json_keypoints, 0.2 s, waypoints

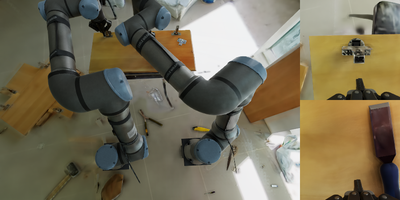R 605 34 536, 0 0 -100, -3 -100 0, 1. L 695 271 543, 0 0 -100, -3 -100 0, 0. Camera 11 21 1250, 33 0 -94, -5 -100 -2
{"right": {"points": [605.6, 34.7, 656.2, 605.7, 44.6, 536.2, 605.0, 24.1, 536.2]}, "left": {"points": [695.5, 270.8, 663.1, 694.8, 260.6, 543.1, 695.4, 280.6, 543.1]}}

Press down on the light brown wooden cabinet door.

{"right": {"points": [605.8, 36.0, 653.2, 605.8, 45.9, 533.2, 605.1, 25.5, 533.2]}, "left": {"points": [695.6, 270.6, 663.0, 694.9, 260.3, 543.0, 695.5, 280.6, 543.0]}}
